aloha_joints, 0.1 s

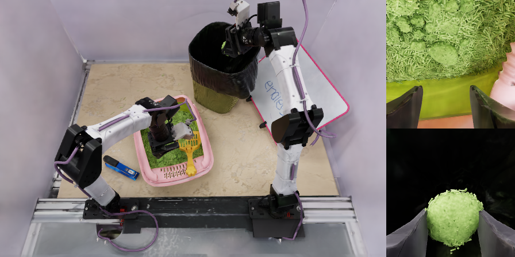R joints 11 121 140 -54 -28 -19, 515 -130 329, 61 60 -52, 70 -71 -1, 44. L joints -39 94 70 -63 8 34, 206 135 96, -8 -13 -99, -95 -29 11, 51. Camera -163 1 946, 48 0 -88, 0 -100 0
[-0.680, 1.641, 1.214, -1.102, 0.142, 0.593, 0.57, 0.200, 2.119, 2.451, -0.948, -0.488, -0.329, 0.49]

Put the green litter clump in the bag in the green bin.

[-0.674, 1.639, 1.215, -1.110, 0.138, 0.590, 0.56, 0.170, 2.139, 2.430, -0.892, -0.568, -0.364, 0.28]
